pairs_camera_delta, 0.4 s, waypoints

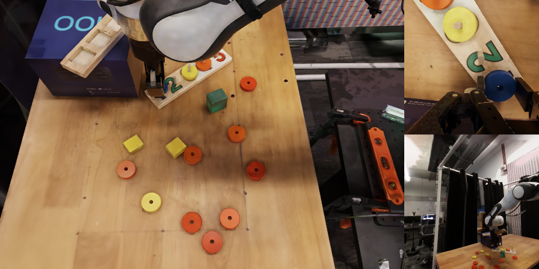R -90 -104 631, 0 45 89, 6 89 -45, 36. Camera 552, 0 -45 -89

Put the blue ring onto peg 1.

position x=+0 y=+4 z=+8 rotation rx=+0.0 ry=+0.0 rz=+0.1 grip=-35
